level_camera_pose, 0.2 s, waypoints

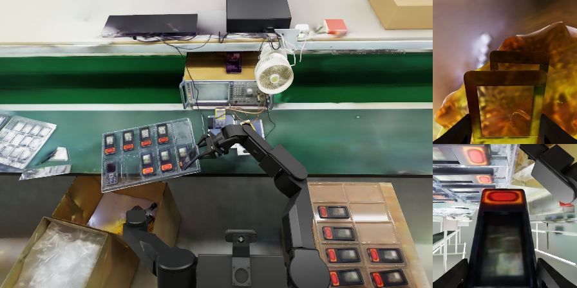R -102 962 613, -85 47 -21, 24 0 -97, 53. L -468 1543 509, -9 99 14, 71 16 -68, 53. Camera 1860, -2 83 56, 100 3 0
R474740403415547479524500403053 L383886377491599514571516432053

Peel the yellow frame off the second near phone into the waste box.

R474740403415548479524500403042 L383886377492599514571515432051
